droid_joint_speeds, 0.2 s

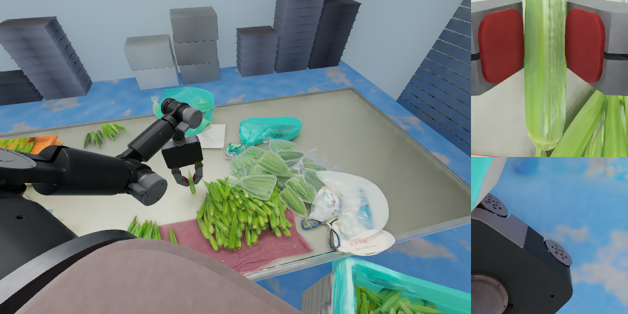R joints -107 88 -69 134 10 -118 -145, 144 -562 67, 0 0 -100, -79 -61 0, 106. L joints -124 -88 95 -64 -4 98 -53, 434 502 69, 0 1 -100, 74 -68 0, 19. Torso joints 204. Base. Head 30 48. Camera 66 41 860, 57 34 -75, 51 -86 -1

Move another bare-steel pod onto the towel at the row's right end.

[0.00, 0.00, 0.00, 0.00, 0.00, 0.00, 0.00, 0.00, 0.68, -0.30, -0.09, -1.23, 0.37, 0.56, -0.08, 0.83, 0.000, 0.000, 0.000, 0.00, 0.00, 0.00]
